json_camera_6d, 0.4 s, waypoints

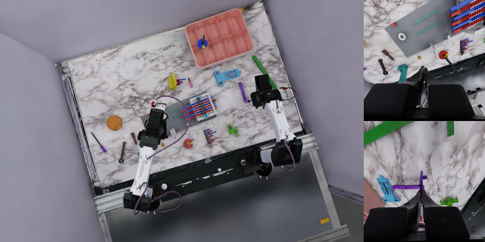R 366 -108 1379, 23 -8 97, 28 96 1, 4. L -92 50 1293, 14 -21 97, 99 2 -14, 0. Camera 1462, 0 -5 -100
{"right": {"position": [0.366, -0.108, 1.379], "rotation": [0.932, -0.265, -0.246, 0.277, 0.961, 0.014], "gripper": 0.004}, "left": {"position": [-0.092, 0.050, 1.293], "rotation": [-0.011, -0.978, -0.207, 0.990, 0.018, -0.138], "gripper": 0.000}}

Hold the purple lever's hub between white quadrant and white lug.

{"right": {"position": [0.380, -0.067, 1.384], "rotation": [0.933, -0.268, -0.242, 0.277, 0.961, 0.004], "gripper": 0.000}, "left": {"position": [-0.092, 0.050, 1.293], "rotation": [-0.014, -0.977, -0.212, 0.990, 0.017, -0.139], "gripper": 0.000}}
